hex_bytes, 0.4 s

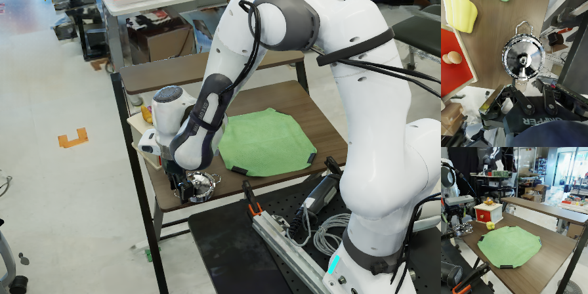R -115 1009 891, 2 100 0, 50 -1 -87, 59. Camera 1044, 0 68 73, 100 0 0

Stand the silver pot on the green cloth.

8027FD80480080080061A
